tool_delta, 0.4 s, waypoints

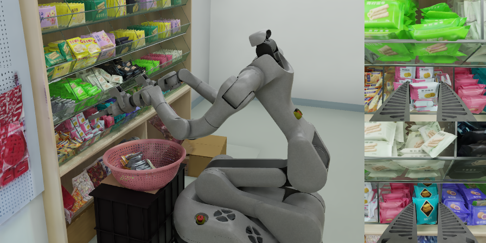R -324 695 2198, -81 47 34, 38 0 92, 52. L -435 692 1983, -84 42 35, 38 0 92, 69. Base. Camera 858, 0 34 94, 100 0 0

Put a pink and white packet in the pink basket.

R500500500500500500498 L491455488504509503498 B500500500
